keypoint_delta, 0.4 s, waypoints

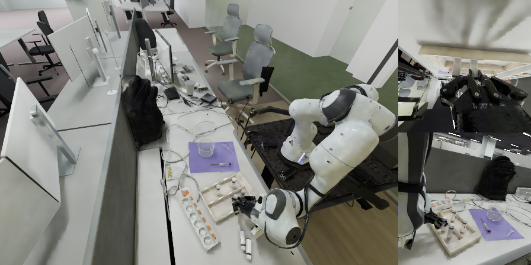R 185 873 430, -38 62 68, -87 1 -49, 22. Camera 931, 0 68 73, 100 1 0

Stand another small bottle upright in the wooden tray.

R498507500521499513479499489
